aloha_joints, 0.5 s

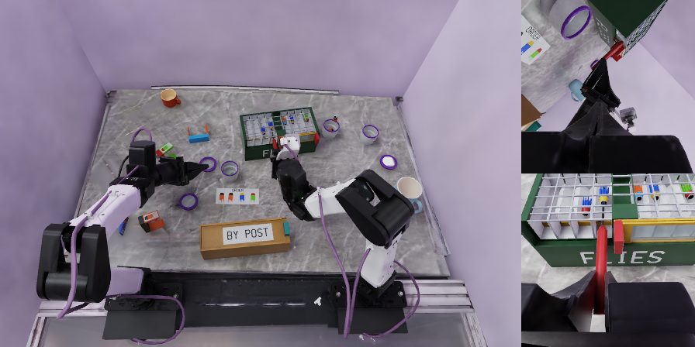R joints 40 107 42 51 31 8, 406 -67 101, 97 15 -21, 15 -99 -2, 12. L joints -4 77 38 -3 33 -98, 332 159 161, 59 -59 -55, 71 6 70, 0. Camera -164 16 965, 51 -3 -86, -1 -100 2
[-0.074, 1.340, 0.672, -0.048, 0.572, -1.707, 0.00, 0.698, 1.872, 0.735, 0.887, 0.541, 0.145, 0.13]

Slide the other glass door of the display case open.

[-0.074, 1.340, 0.672, -0.048, 0.572, -1.707, 0.00, 0.700, 1.858, 0.716, 0.884, 0.535, 0.150, 0.00]
